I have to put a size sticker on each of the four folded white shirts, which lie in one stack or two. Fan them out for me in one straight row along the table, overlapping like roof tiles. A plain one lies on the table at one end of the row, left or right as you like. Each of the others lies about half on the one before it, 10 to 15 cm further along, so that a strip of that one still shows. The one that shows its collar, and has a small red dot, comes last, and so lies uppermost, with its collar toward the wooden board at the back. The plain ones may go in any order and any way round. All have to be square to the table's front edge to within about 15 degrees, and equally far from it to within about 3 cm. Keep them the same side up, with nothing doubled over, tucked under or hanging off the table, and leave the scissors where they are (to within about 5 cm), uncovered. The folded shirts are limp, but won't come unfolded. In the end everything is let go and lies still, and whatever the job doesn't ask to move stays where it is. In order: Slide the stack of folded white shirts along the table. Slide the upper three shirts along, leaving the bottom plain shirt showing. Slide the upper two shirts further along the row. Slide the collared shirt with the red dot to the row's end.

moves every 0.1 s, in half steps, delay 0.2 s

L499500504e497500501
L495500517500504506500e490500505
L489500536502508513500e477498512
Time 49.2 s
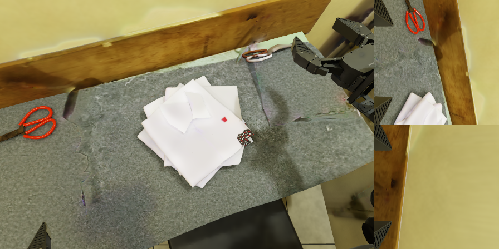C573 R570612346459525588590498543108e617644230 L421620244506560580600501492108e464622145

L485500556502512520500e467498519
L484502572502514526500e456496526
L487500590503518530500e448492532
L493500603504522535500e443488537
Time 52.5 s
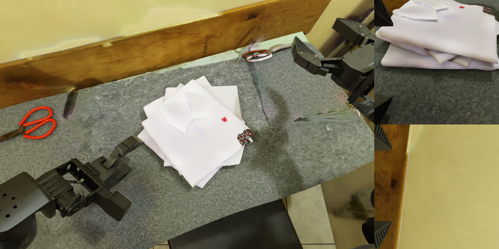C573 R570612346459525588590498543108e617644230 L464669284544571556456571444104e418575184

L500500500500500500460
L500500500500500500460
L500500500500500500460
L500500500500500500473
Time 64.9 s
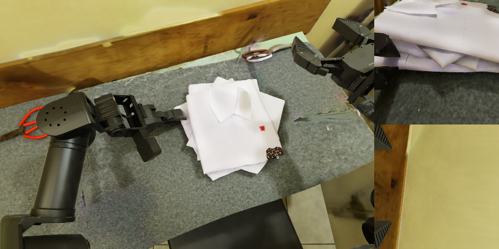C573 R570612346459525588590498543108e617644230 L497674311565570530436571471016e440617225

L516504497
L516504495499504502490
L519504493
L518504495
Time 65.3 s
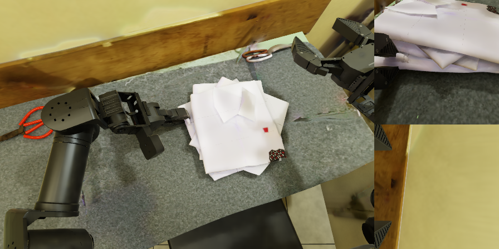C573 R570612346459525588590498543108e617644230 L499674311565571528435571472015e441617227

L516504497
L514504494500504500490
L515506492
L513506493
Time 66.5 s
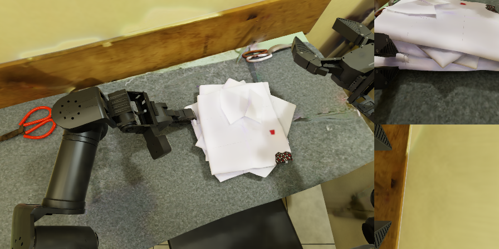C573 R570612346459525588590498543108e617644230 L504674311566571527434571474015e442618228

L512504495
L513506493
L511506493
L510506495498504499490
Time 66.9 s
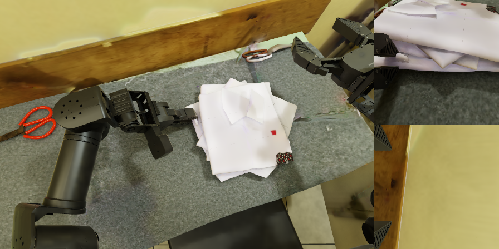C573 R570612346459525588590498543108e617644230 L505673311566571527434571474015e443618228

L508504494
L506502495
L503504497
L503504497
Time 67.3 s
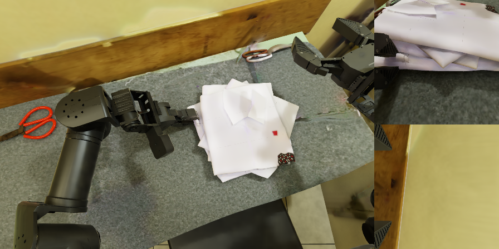C573 R570612346459525588590498543108e617644230 L506674311566570526434571475015e443618228

L503504497
L501502496
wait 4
L500500500500500500514
L500500500500500500507
L494496494500504500505
L488492490500508500500
L485488493500508500500
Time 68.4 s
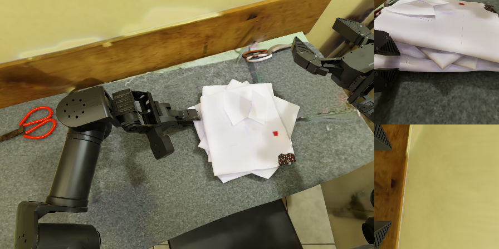C573 R570612346459525588590498543108e617644230 L507674309567571524434571476022e443618229

L484488497502506501500
L487492500
L499486497500514500500
L508474494500526500500
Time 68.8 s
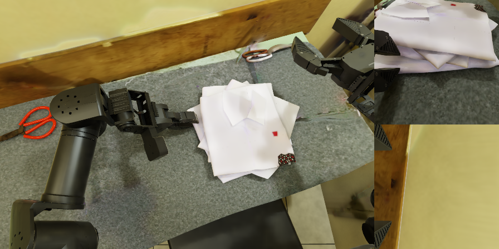C573 R570612346459525588590498543108e617644230 L505672307568570520433571480022e443615232

L513466500502528501500
L510468501501528503500
L505482504499516502500e509462538
L500492508e496478513
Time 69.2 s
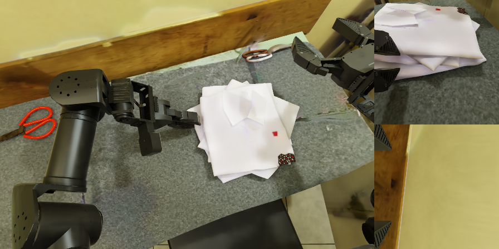C573 R570612346459525588590498543108e617644230 L507668304571571505430571494022e446611239

L491502503
L495500503
L497498503
L496498505
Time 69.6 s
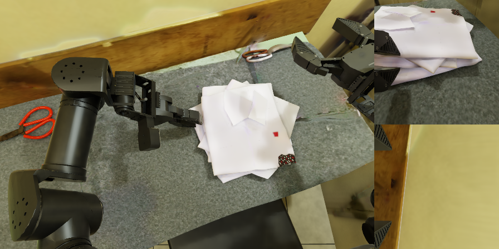C573 R570612346459525588590498543108e617644230 L508667305571571504430571496022e447608243

L499498504
hold
hold
hold
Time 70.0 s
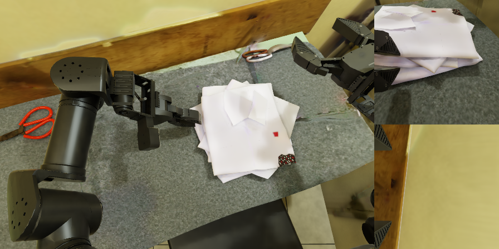C573 R570612346459525588590498543108e617644230 L507666305570571504429571495022e447608243

L516518501e504506499
L547552504e515514505
L556560501e521518507
L533536494e512512502
L508512494
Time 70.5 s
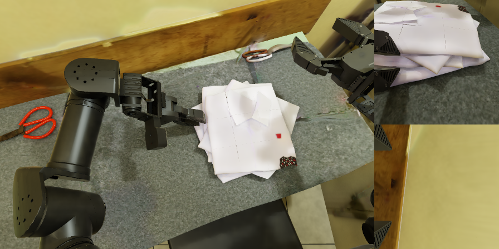C573 R570612346459525588590498543108e617644230 L514673307571571505430571495022e448609244

L498512493
L497510495
L497510495
L497510495
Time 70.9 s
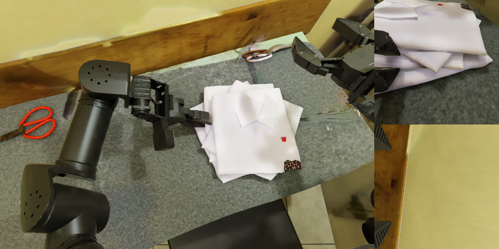C573 R570612346459525588590498543108e617644230 L516673307571570505430571496022e450609244

L497510495
L497510495
L497510495
L497510495
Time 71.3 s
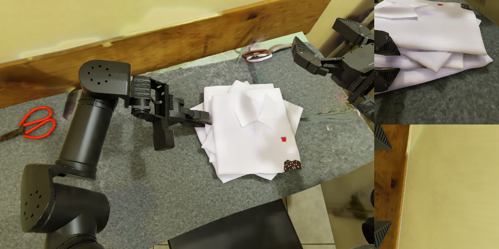C573 R570612346459525588590498543108e617644230 L516673307571570505430571496022e450609245

L497510495
L497510495
L497512495499500502479
L497514495499500502479
L498514493499500502484
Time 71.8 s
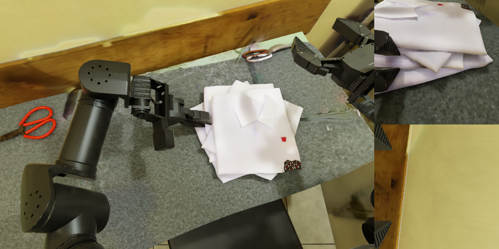C573 R570612346459525588590498543108e617644230 L516673307571570505430571496018e450609244

L497514495497500501484
L485494493497500501484
L473476494
L476482495e476476495
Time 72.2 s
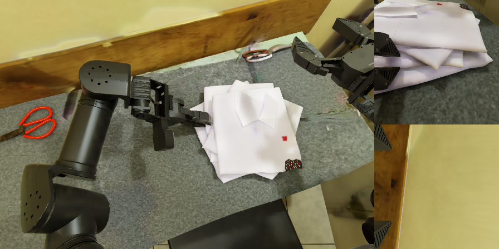C573 R570612346459525588590498543108e617644230 L516673306572570505431572496017e449609244

L491492501e485482500
hold
hold
hold
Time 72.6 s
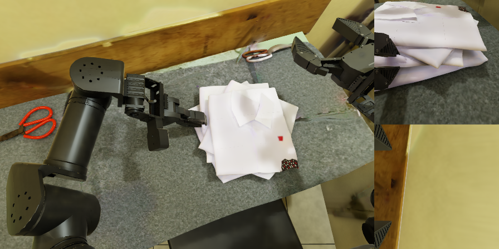C573 R570612346459525588590498543108e617644230 L512671306571571505429571496016e446606243

hold
L491502495500496500490e489502488
L465508485501490498490e466504462
L432520468501482498490e440504429
L410524451500474500490e425498399
L406520433498474499490e422488381
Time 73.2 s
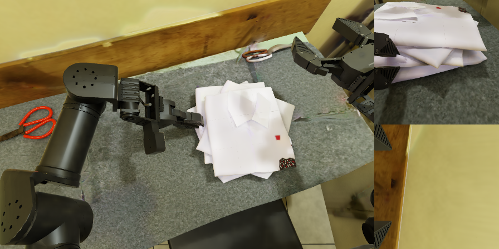C573 R570612346459525588590498543108e617644230 L505672303571570510431572491016e440606235

L410518420497476501490e431476378
L423514417497478503490e444466384
L443508426497484503490e460464406
L470504449497492503490e478476443
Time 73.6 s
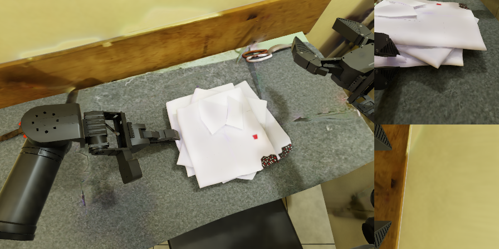C573 R570612346459525588590498543108e617644230 L487674291568569524434572478016e427602215

L491504474e493490477
L501504490
L502504494
L502502494
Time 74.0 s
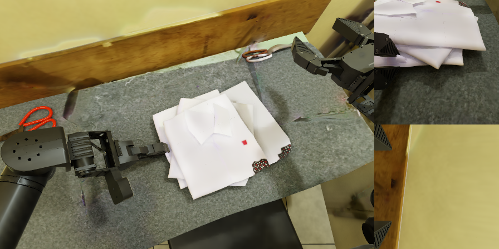C573 R570612346459525588590498543108e617644230 L483674285566571526434571475016e423598206

L501502496
L501504496
L501504496
L501502496
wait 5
L500500500500500500514
L500498500500500500506
L495494494500508500500
L490488491502512501500
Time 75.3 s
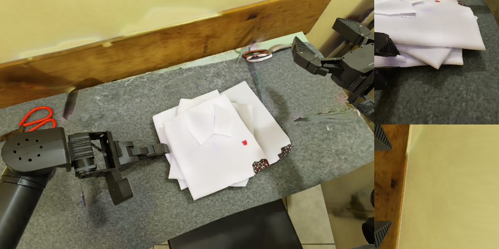C573 R570612346459525588590498543108e617644230 L483675284566571525434571475022e423598206

L486486498502512501500
L486486498502510501500
L489486503503510499500
L491490503502506501500
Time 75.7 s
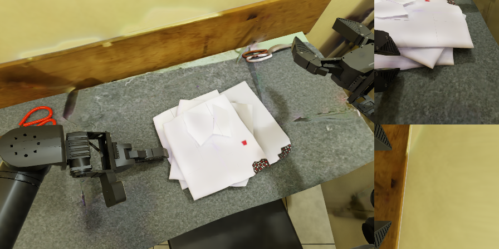C573 R570612346459525588590498543108e617644230 L482673280568571518432571481022e423598208

L494486505502514501500
L496480499502526501500
L498474506504530499500
L496472505504530499500
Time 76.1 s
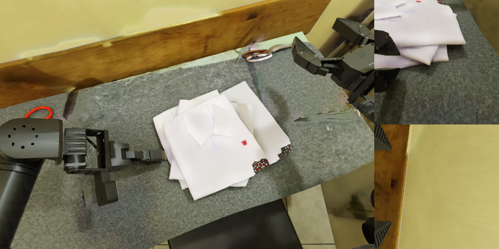C573 R570612346459525588590498543108e617644230 L481672278570571508430570490022e425598214

L499472504503532499500e514478557
L499472504503532499500e508456555
L498480506502518501500
L499490504501506503500
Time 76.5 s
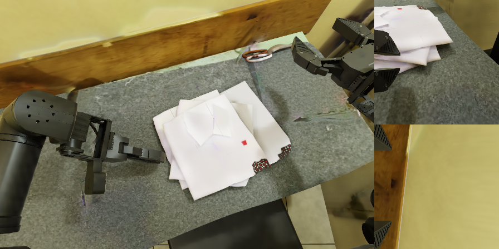C573 R570612346459525588590498543108e617644230 L481667277571570492430572507022e428597223

L497498503
L498496506
L500496506
L500496506
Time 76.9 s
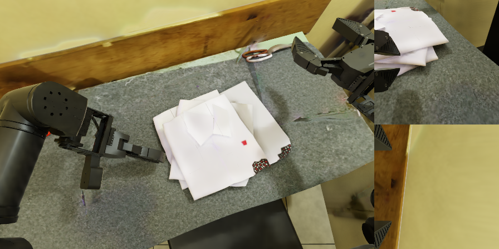C573 R570612346459525588590498543108e617644230 L481667277570571490430571509022e428594226

L499498504
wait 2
L512510502e500500500
L543534497502502501500e501500503
L565552485e503500505
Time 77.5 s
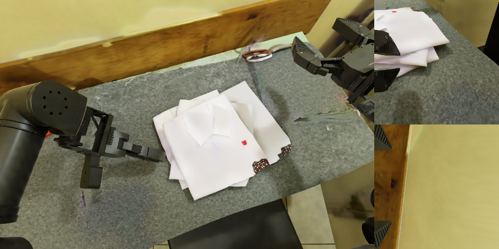C573 R570612346459525588590498543108e617644230 L482667278570571492430571509022e428594226

L553546477e503500503
L522524484e501500503
L505508491
L501502496
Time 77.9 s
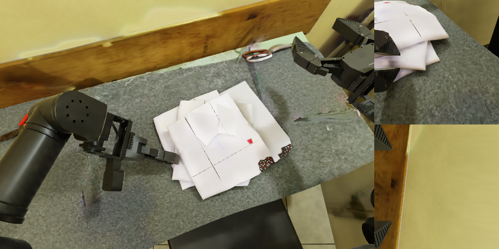C573 R570612346459525588590498543108e617644230 L491674276570571491430570510022e428593227

L501502496
L503502497
L503502497
L501502496
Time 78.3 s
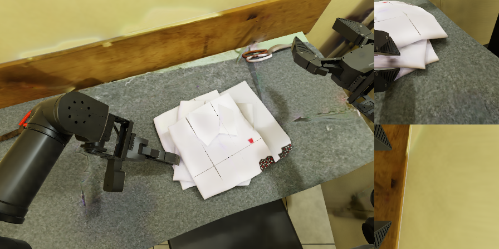C573 R570612346459525588590498543108e617644230 L491674276570571491430570510022e428593227

L501502496
L501502496
L501502496
hold
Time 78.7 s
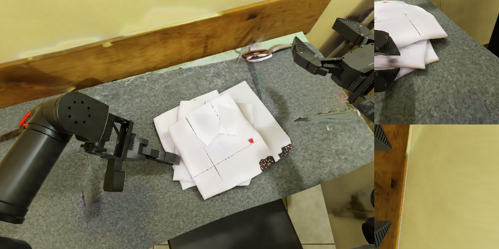C573 R570612346459525588590498543108e617644230 L491674276570571491430570510022e428593227

hold
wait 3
L503502497498500499506
L506502495498500499506
L508502496498500499505
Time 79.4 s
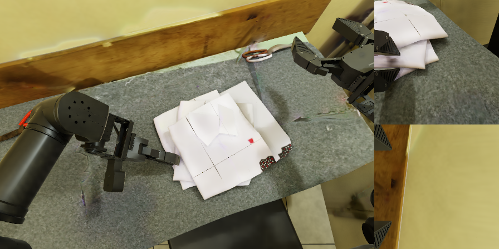C573 R570612346459525588590498543108e617644230 L491674276570571491430571510022e428593227

L508504496
L508506496
L509506497e499486504
L510506495e498484506
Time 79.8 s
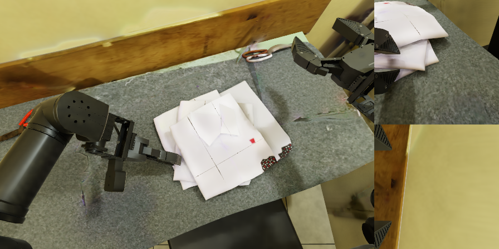C573 R570612346459525588590498543108e617644230 L492674276570571491430571509027e428593227

L504504495
L502504494
L502504494
L502504494
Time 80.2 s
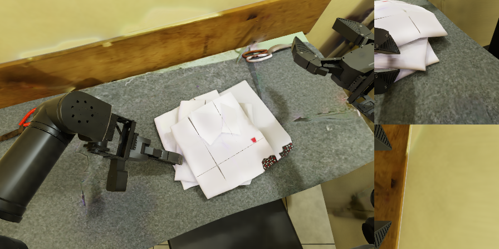C573 R570612346459525588590498543108e617644230 L493674276570571491430571510027e428591228

L502504494
L502504494
L502504494
L502504494
L502506494500500500474
L502508494500500500474
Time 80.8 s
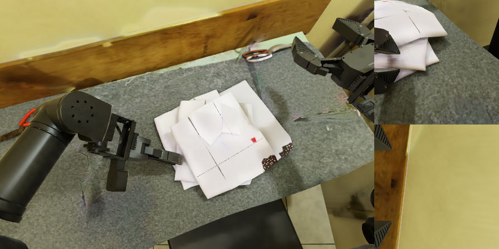C573 R570612346459525588590498543108e617644230 L493674276570571491430571510027e428591228

L501506496498500499482
L501504498500500500488
L488484498500500500488
L477466501500500500488
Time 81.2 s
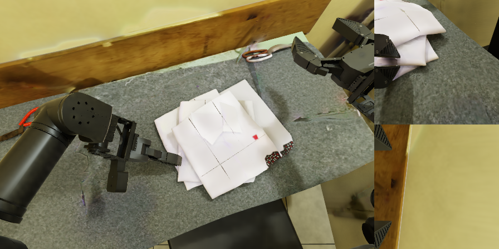C573 R570612346459525588590498543108e617644230 L493675276570570491430571510013e428591227

L480472504
L493486508e497484503
L499496504e499488504
L499496502
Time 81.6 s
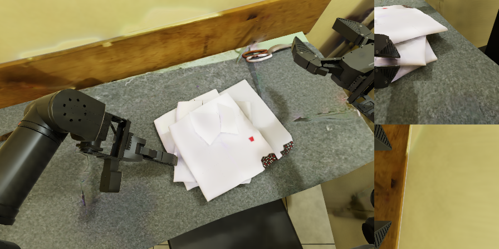C573 R570612346459525588590498543108e617644230 L490671275570571491430571509013e427589227

hold
hold
hold
hold
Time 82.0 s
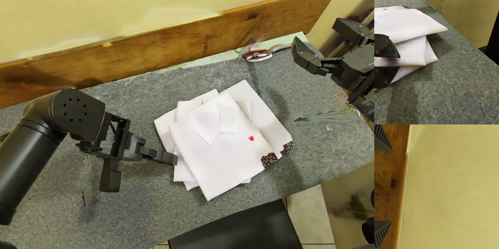C573 R570612346459525588590498543108e617644230 L490671275570571491430571510013e427588227

L487502496500496500490e493498487
L456510480500484500490e478496449
L419518458498468499490e461490402
L399522435498458499490e459484368
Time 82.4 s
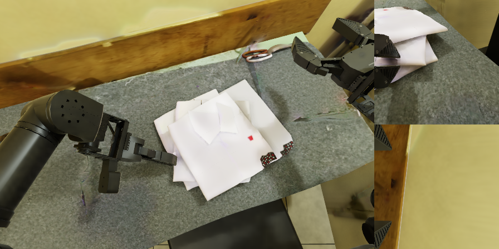C573 R570612346459525588590498543108e617644230 L487671275571570495430571507013e425587220

L400518423497458501490e470476361
L420512427497464501490e483474380
L453506450498476499490e495482423
L484502476499492497490e499494468
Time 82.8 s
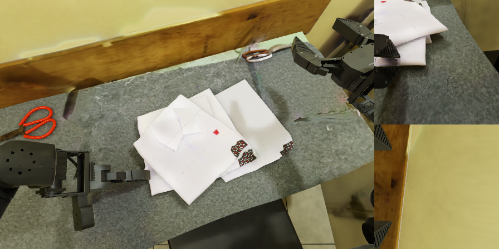C573 R570612346459525588590498543108e617644230 L466674262569571515430570486013e419584200

L502500492
L504502499
hold
hold
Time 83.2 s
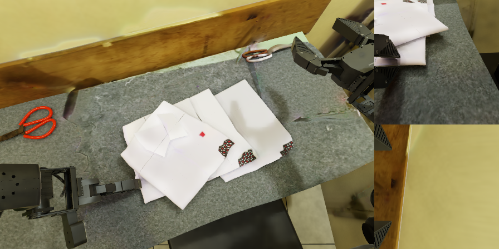C573 R570612346459525588590498543108e617644230 L464674259569571518432571483013e418582193

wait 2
L501500498500500500514
L500498500500500500510
L494494494500490500507
L487490490500482500500
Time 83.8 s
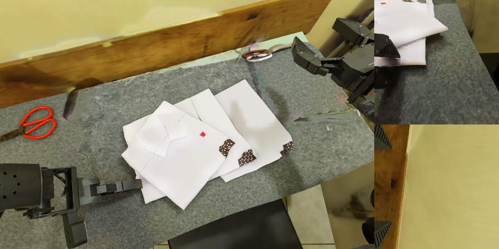C573 R570612346459525588590498543108e617644230 L464674259569570517432571483020e418582191

L482490484499478502500
L486492483499480502500
L503490484500476500500
L519486487498470499500
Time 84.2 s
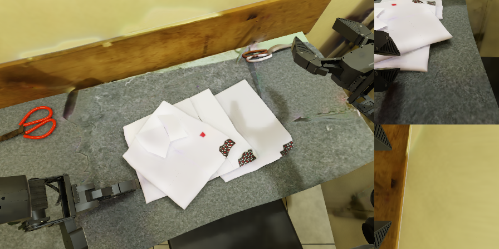C573 R570612346459525588590498543108e617644230 L462672257565571527435571474021e419579183

L526486483498468499500
L528486486498470499500
L530486484498470499500
L529484486500470500500
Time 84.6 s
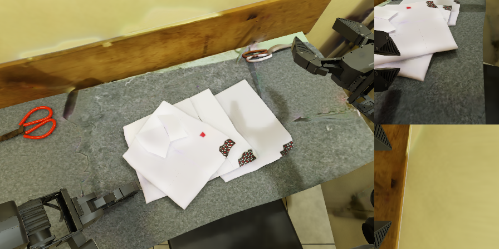C573 R570612346459525588590498543108e617644230 L465668256557570542443571459021e422574171

L530484484498470499500
L532484485498470499500
L523490488498484499500
L511498491
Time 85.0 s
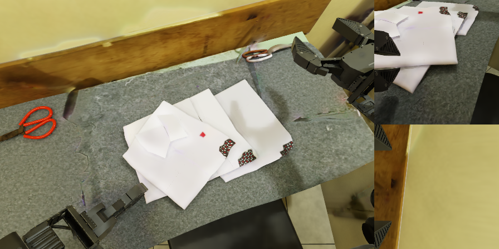C573 R570612346459525588590498543108e617644230 L470665255546571554453571447021e426570160

hold
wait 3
L506512508e495506511
L521538527500498500500e479520540
L536558538e471530560
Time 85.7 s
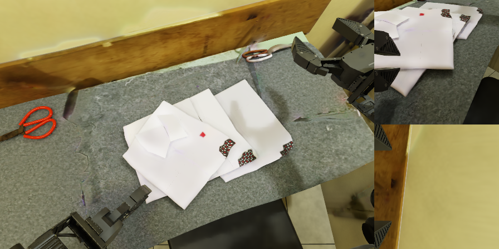C573 R570612346459525588590498543108e617644230 L471665255545571554454571446021e427570160

L536550526499498497500e478528552
L519526508e491512522
L504508499
hold
